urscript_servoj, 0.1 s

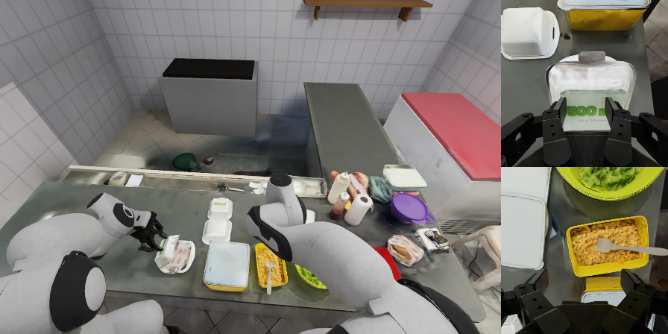R joints 5 -16 19 -146 8 129 63, 385 -133 215, -4 0 -100, -100 0 4, 85. L joints 26 -15 -6 -157 -33 126 89, 340 344 154, -1 -45 -89, -100 1 1, 46. Camera -60 -70 1072, 69 5 -72, 7 -100 0
servoj([0.0793, -0.2813, 0.3358, -2.5481, 0.1360, 2.2477, 1.0938]) # right
rq_move(1) # right
servoj([0.4511, -0.2661, -0.0997, -2.7470, -0.5821, 2.2062, 1.5536]) # left
rq_move(116) # left

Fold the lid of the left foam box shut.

servoj([0.0387, -0.3797, 0.2618, -2.6580, 0.1250, 2.2890, 0.9887]) # right
servoj([0.4093, -0.3832, -0.2408, -2.8654, -0.5132, 2.3748, 1.3650]) # left
